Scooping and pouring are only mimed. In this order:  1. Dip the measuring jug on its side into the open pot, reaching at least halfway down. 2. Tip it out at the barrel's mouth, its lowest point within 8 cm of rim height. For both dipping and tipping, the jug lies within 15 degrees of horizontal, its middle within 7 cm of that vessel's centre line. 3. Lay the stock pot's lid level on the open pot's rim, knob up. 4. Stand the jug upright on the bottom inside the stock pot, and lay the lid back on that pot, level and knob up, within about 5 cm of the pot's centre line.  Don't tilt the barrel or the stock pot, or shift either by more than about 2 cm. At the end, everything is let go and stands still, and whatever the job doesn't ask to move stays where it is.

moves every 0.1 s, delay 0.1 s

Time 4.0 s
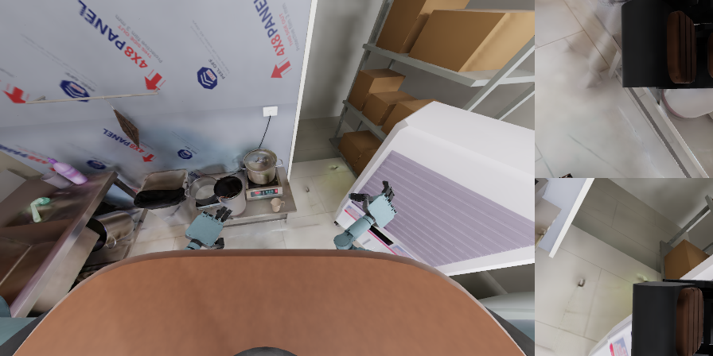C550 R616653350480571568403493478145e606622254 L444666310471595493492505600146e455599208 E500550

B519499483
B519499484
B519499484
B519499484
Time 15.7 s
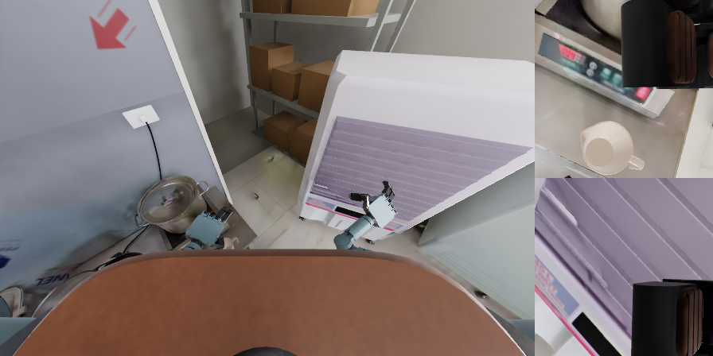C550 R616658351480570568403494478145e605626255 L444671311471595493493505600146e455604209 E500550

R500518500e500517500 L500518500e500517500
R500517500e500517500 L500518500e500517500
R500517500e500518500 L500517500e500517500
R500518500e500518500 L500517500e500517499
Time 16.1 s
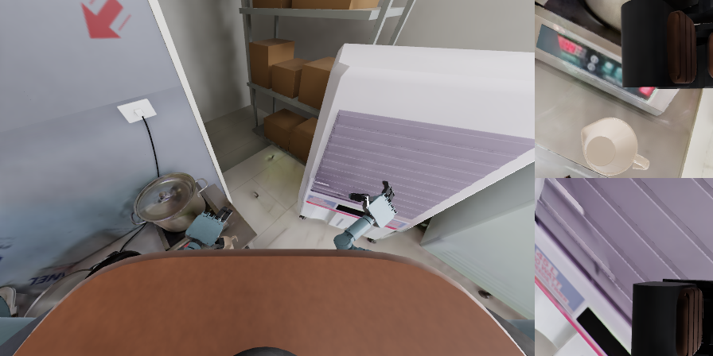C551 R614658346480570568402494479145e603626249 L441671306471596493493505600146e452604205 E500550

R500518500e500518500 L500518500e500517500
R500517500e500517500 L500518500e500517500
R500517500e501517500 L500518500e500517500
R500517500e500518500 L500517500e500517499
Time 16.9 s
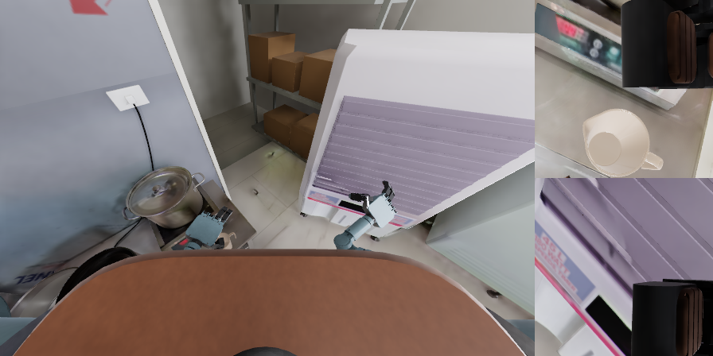C549 R617653352480571568403494478145e606621256 L444666311471595493492505600146e456599209 E500550

R500517500e500517500 L500517500e500517500
R500517500e500518500 L500517500e500517500
R500512500e500512500 L500512500e500512500
R500506500e500506500 L500506500e500505500
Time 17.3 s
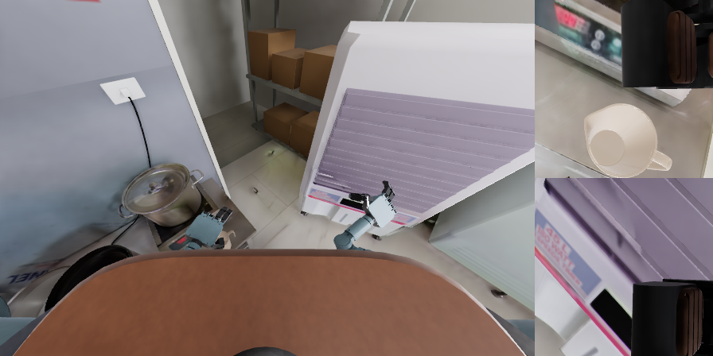C550 R612654347480570568403494478145e601622250 L439667307471595493493505600146e450600205 E500550

R500503500e501503500 L500503500e500503500
R500503500e501504500 L500502500e501503499
R500502500e502506499 L500503500e501504499
R500502500e502507499 L500503500e501505499
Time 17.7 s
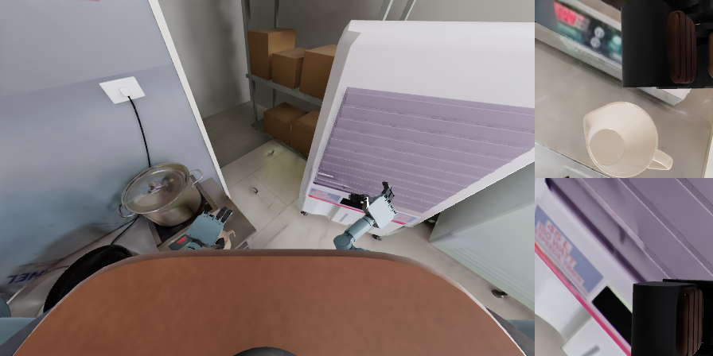C550 R615654351479571567403494476145e605622255 L443667308471596493491505599146e456600206 E500550

R499503500e500504500 L499503499e501504500
R500503500e500503500 L500503499e501502500
R500503500e501504500 L500503500e500503500
R500503500e502505500 L500503500e501504499
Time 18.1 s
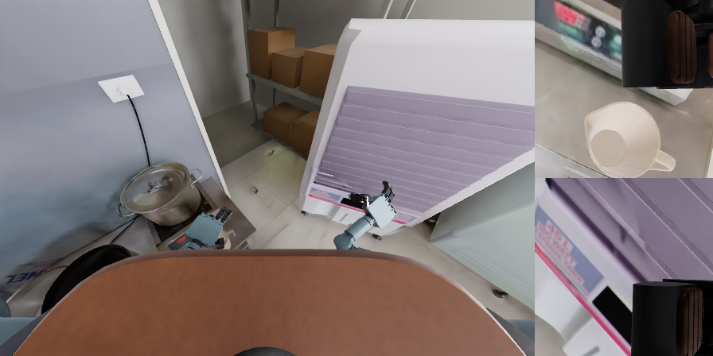C550 R610654352481570568402494479145e598622256 L437667313471596494493505600146e447600211 E500550

R500503500e502506500 L500503500e501504499
R500503500e501504500 L500504500e500504500
R499502500e500503500 L500502500e500503500
R500503500e500504500 L500502500e501503500
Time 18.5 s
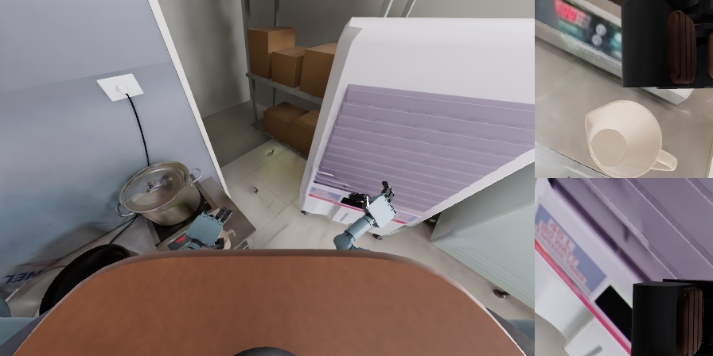C550 R609654352481571568402493479145e598622256 L437667313471595494493505600146e447600211 E500550

Re501504500 Le501503500
Re502504499 Le501503499
Re502504499 Le501502499
Re503504500 Le502502500
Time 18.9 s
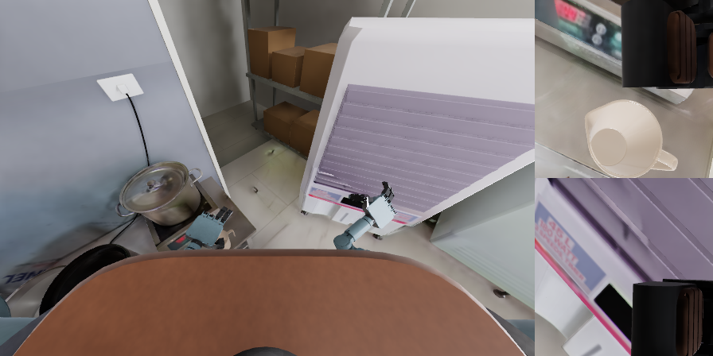C550 R610654352481571568402494479145e597622256 L437667313471595493493505600146e447600211 E500550

Re503504500 Le502502500
hold
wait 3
L500500501501502502500e499501500
L502498503502506507500e495504498
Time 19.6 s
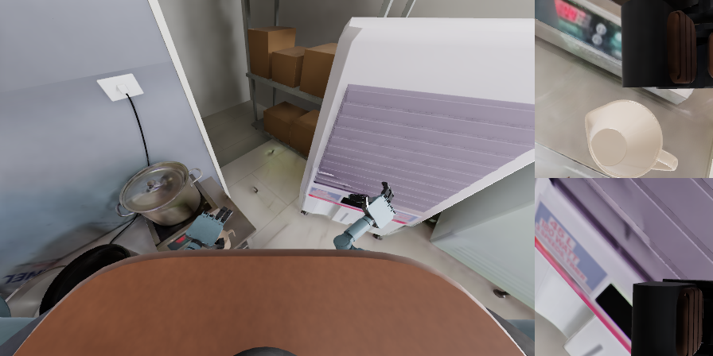C550 R609655352480571568402493479145e597622256 L437667313470595495494504600146e446601211 E500550

L503495506504512513500e490508495
L505493508507517519500e485512494
L506490510509521525500e480514493
L507488511510525529500e476517494
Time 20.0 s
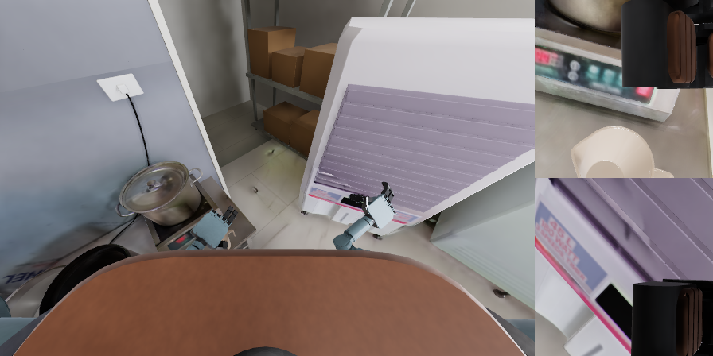C550 R609655352480571568402493479145e597622256 L439665316445582514519497598146e440605209 E500550

L507487512513528534500e471519495
L508486511516531537500e467520496
L509486509517532539500e463520498
L509487507518532541500e460520500
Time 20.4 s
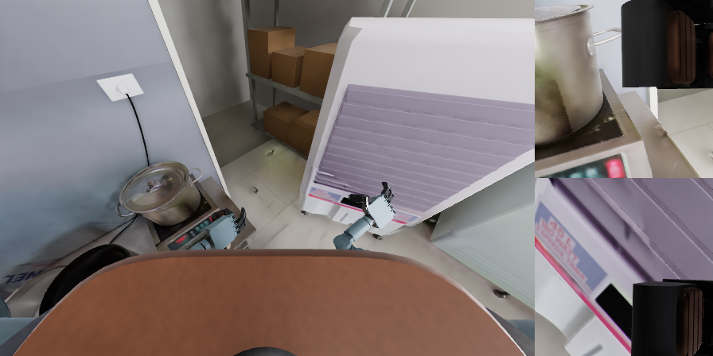C550 R609655352480571568402493479145e597622256 L442659321428534560564500577146e426613207 E500550

L509488505519532542500e458518502
L507490503519532542500e457516505
L505493500519531541500e457514507
L503495499519529540500e458511508
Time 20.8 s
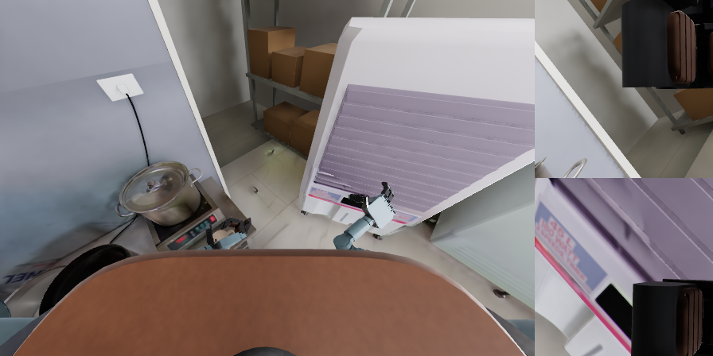C550 R609655352480571568402493479145e597622256 L446654322466472590585532542147e408620209 E500550

L500498497517527537500e460508510
L497500497516525534500e462505510
L495502497514522531500e466503510
L494502498512518527500e471502510
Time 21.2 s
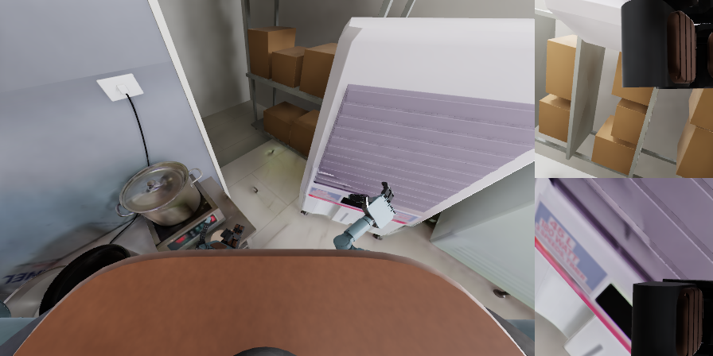C550 R609655352480571568402493479145e597622256 L445654320525446581570567523147e392622213 E500550

L493502499510514522500e477500508
L495502499507510516500e483500506
L497502499504505508500e491500503
L499501499501502503500e497500501
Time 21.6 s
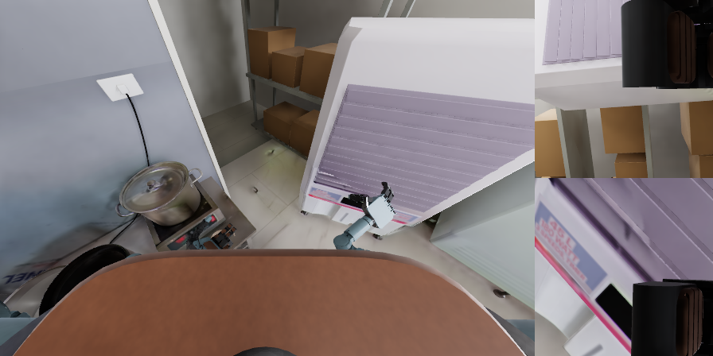C550 R609655352480571568402493479145e597622256 L443655320550447568556580522147e385622216 E500550

hold
hold
hold
hold
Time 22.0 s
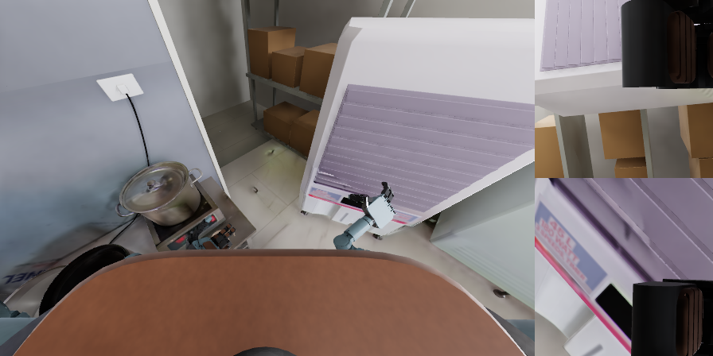C550 R609655352480571568402493479145e597622256 L443655320551447568555581521147e384622217 E500550

L503500500501502501500e499500501
L510501497502506504500e498501504
L518502494504512509500e497502508
L526503490506518514500e496502512
L531505486508522518500e494502516
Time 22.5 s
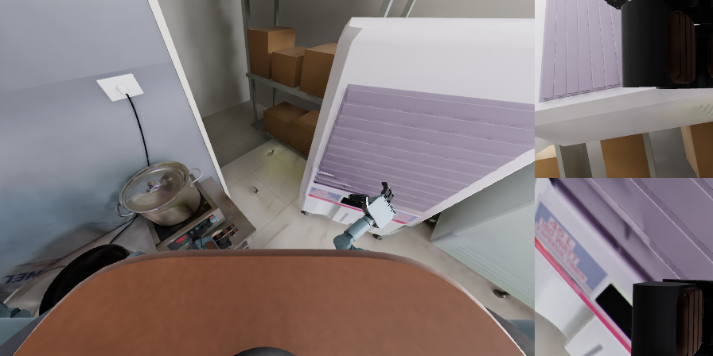C550 R609655352480571568402493479145e597622256 L451655317569451553547586517147e382623220 E500550

L533508482511527521500e493502519
L532511478513531525500e492501521
L526515475514532529500e491501524
L519518474517534531500e490499525
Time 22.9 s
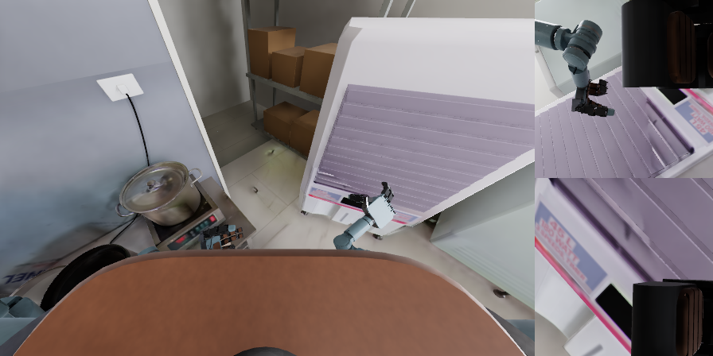C550 R609655352480571568402493479145e597622256 L464661306598480505519596520147e379623229 E500550

L509520476519535533500e488498526
L498522480520535535500e488497528
L488521486522534537500e487495529
L479519494523532537500e487494529
